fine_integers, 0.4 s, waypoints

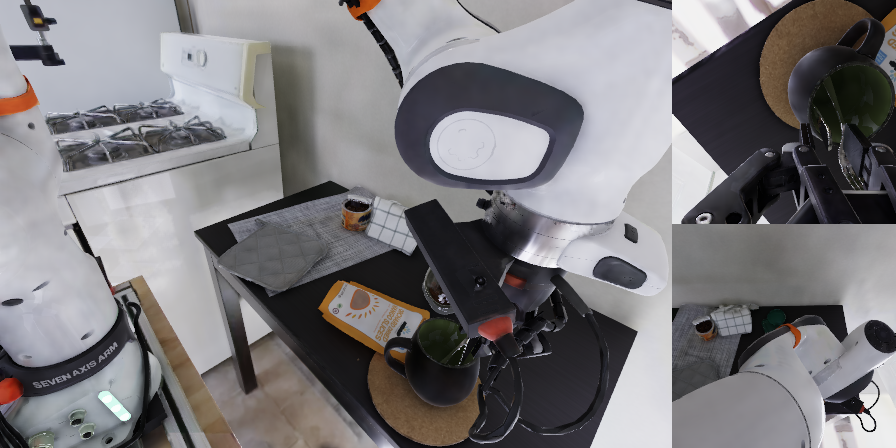R 377 -332 176, 7 11 -99, 50 86 13, 30. Camera 71 -422 511, 55 64 -54, 76 -65 1
37744,-33237,17620,8094,29918,1970,2990

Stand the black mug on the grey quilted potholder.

38052,-31496,22732,6787,30278,2350,3015
